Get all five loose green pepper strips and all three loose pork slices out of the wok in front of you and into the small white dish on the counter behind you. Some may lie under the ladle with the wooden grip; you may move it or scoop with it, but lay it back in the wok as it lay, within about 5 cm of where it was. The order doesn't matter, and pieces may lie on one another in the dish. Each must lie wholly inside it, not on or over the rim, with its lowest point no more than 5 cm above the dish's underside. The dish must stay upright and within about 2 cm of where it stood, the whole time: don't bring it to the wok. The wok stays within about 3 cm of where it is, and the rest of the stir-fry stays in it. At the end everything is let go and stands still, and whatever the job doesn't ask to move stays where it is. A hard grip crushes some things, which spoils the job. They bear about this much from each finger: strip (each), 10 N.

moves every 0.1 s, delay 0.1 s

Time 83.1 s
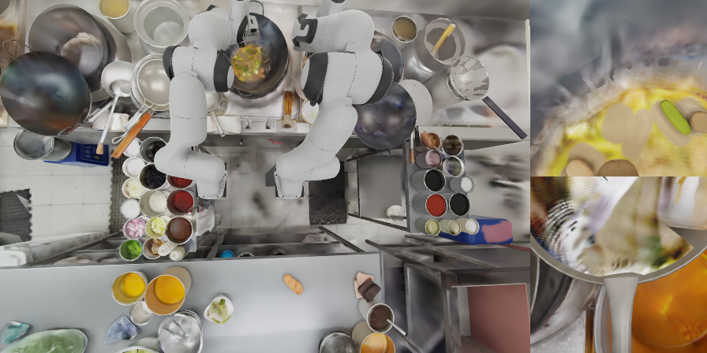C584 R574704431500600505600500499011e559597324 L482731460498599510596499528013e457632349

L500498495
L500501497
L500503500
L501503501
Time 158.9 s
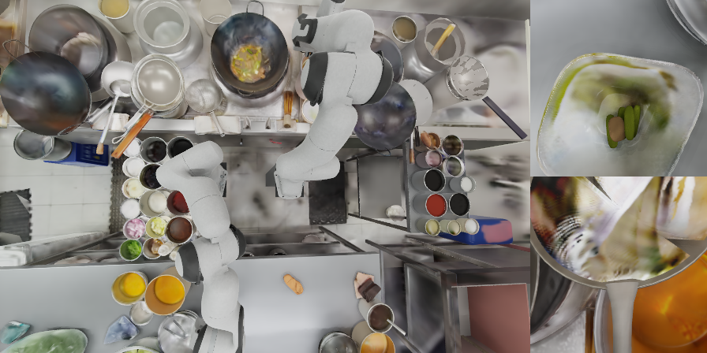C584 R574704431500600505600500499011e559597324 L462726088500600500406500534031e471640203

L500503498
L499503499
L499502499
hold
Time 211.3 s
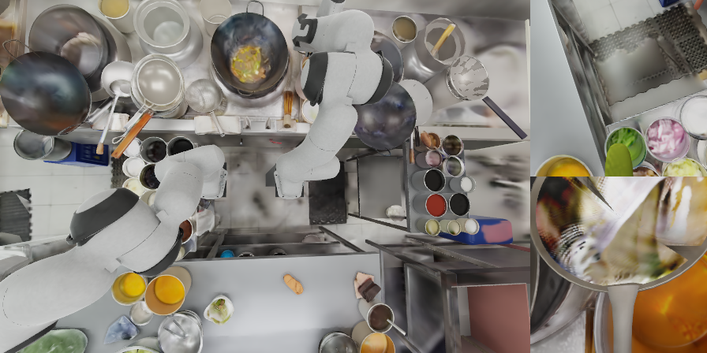C584 R574704431500600505600500499011e559597324 L325656165483598494523509597008e440599226

L557518399506469509500e522525471
L597539369507457508500e531535465
L570526408504469507500e523527474
L611547386505458505500e531537470
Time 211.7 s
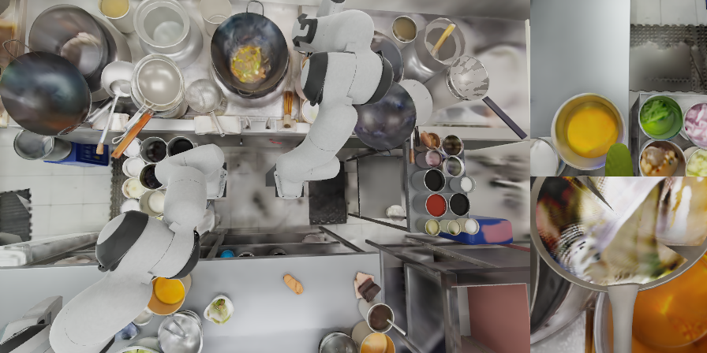C584 R574704431500600505600500499011e559597324 L352670131483598496485501599008e447608217

L579530419503470505500e523528479
L620550405504460503500e531537476
L585532432501471504500e523527484
L623551425502463501500e530536482
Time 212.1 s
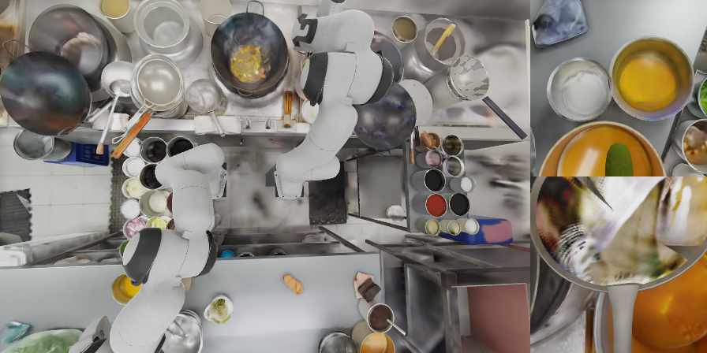C584 R574704431500600505600500499011e559597324 L380686111486599498455496589008e454616211

L587531447499473502500e523526488
L620547445500466499500e528533488
L641558451500463497500e532538488
L612540461499471498500e525530492
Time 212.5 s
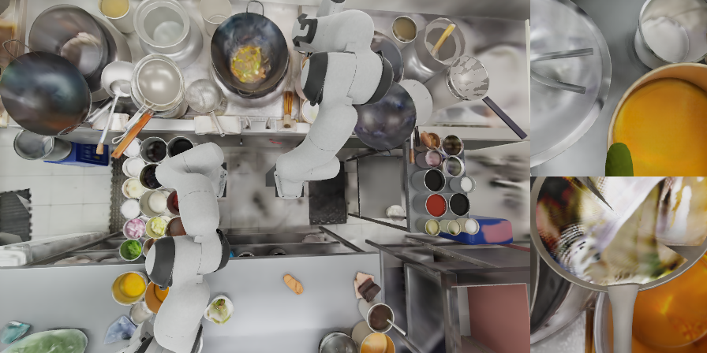C584 R574704431500600505600500499011e559597324 L419708096493600501426494567008e462627206

L617543469498471497500e527533493
L608538477498473496500e525531495
L599531481497475495500e520527497
L575517483496481497500e516520498
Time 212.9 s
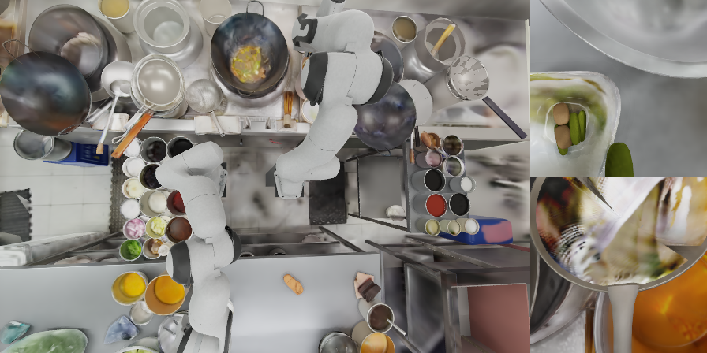C584 R574704431500600505600500499011e559597324 L454727093500600505411498545008e469636204

L544501483494488500500e510511500
L520488482493493501500
L508480482493496501500
L505478483493498501500
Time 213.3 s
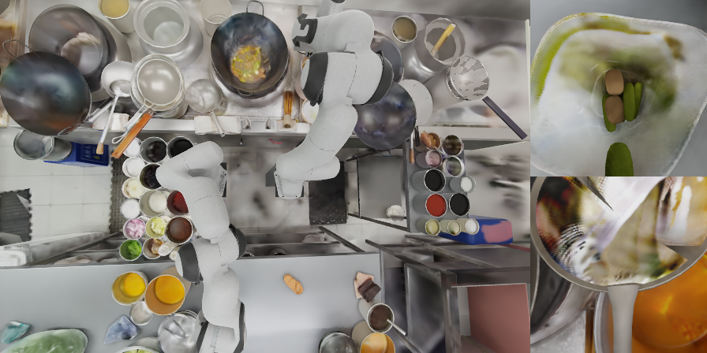C584 R574704431500600505600500499011e559597324 L463732093501600506407499537008e471640203

L506478484493498501500
L508479485493498501500
L508482488494498501500
L505486493496499501500
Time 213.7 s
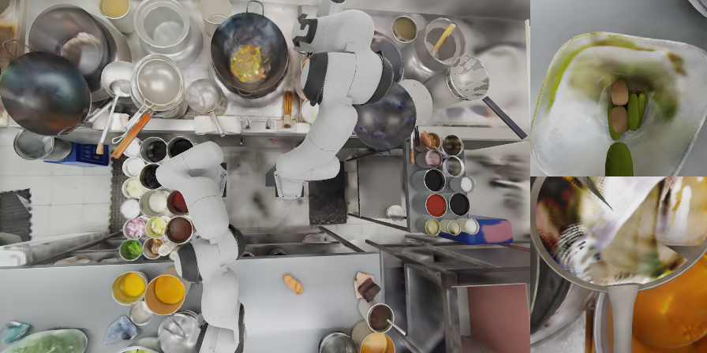C584 R574704431500600505600500499011e559597324 L464730090501600502407500536008e471640203

L502491498
L500496502
L499499503
L499501504
